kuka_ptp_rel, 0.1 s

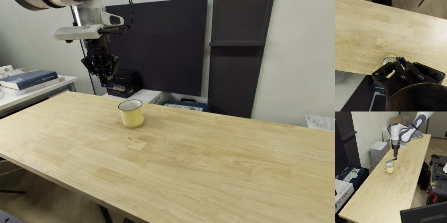R joints 4 17 2 -125 -2 139 3, 547 64 202, -5 -1 -100, -9 100 0, 17. Camera 87 -340 391, 81 33 -48, 34 -94 -7

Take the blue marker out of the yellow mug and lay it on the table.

PTP_REL {A1 1.18, A2 0.53, A3 -0.58, A4 -3.12, A5 -1.94, A6 7.33, A7 2.33}
GRIP(0.0)
